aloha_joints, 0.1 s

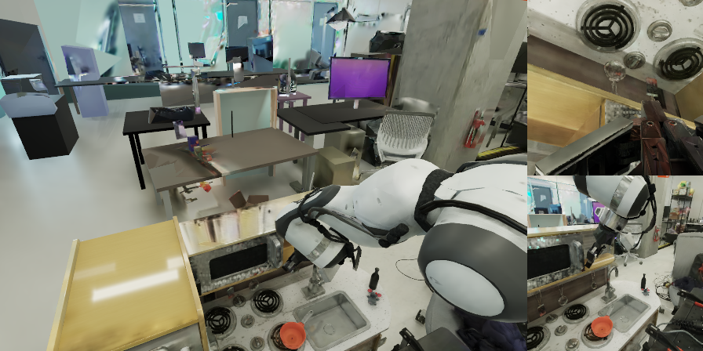R joints 48 28 -33 -121 80 159 -84, 631 161 294, 40 29 -87, -56 83 1, 3. Camera 37 474 991, 82 -32 -47, -36 -93 0
[0.844, 0.496, -0.576, -2.112, 1.390, 2.771, -1.458, 0.03]

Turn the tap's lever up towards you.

[0.726, 0.512, -0.535, -2.164, 1.677, 2.747, -1.786, 0.19]
